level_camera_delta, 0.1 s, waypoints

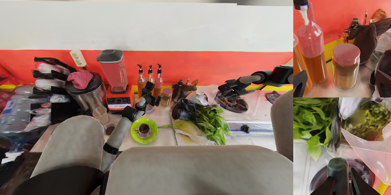R 488 403 414, -8 98 20, -25 -21 95, 18. L 67 419 451, 63 19 75, 77 -1 -64, 89. Base. Camera 636, 1 71 70, 100 -1 0

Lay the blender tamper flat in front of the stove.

R505502487504496499482 L504501504500498501501 B500500499
